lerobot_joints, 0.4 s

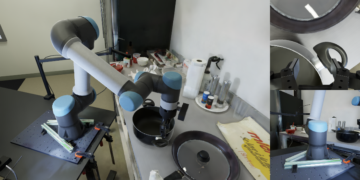R joints -255 -78 104 -116 -90 -2, 272 -486 159, 0 0 -100, -96 -29 0, 52. Camera -227 -762 746, 61 58 -54, 69 -72 0
{"j1.pos": -254.6, "j2.pos": -77.7, "j3.pos": 104.1, "j4.pos": -116.4, "j5.pos": -90.2, "j6.pos": -1.7, "grip.pos": 61}

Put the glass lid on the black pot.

{"j1.pos": -252.0, "j2.pos": -55.3, "j3.pos": 73.8, "j4.pos": -108.5, "j5.pos": -90.2, "j6.pos": -16.2, "grip.pos": 83}
